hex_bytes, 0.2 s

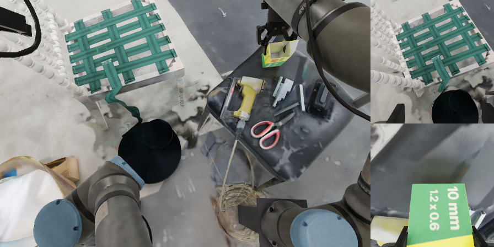R 323 664 510, 13 85 -51, 99 -14 3, 68. L -353 327 307, 1 88 48, 100 1 -4, 88. Camera 759, -2 95 33, 100 2 0

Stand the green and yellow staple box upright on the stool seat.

80D7C480F7D06816ECAF8800800800800800800000
